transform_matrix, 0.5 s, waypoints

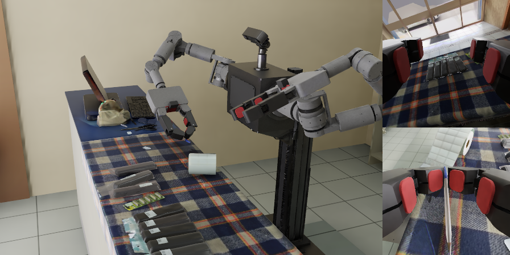R 351 -33 75, -12 81 -58, 99 14 0, 2. L 340 495 349, 93 -2 -36, -14 -94 -31, 106. Camera 943 1679 786, -32 -88 -34, -94 34 0
right matrix: -0.082 0.990 -0.116 0.351 0.576 0.141 0.805 -0.033 0.813 -0.001 -0.582 0.075; gripper: 0.002
left matrix: 0.334 -0.140 0.932 0.340 -0.337 -0.941 -0.021 0.495 0.880 -0.307 -0.362 0.349; gripper: 0.106

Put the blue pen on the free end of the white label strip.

right matrix: -0.312 0.844 -0.435 0.283 0.491 0.536 0.687 0.044 0.813 0.001 -0.582 0.059; gripper: 0.000
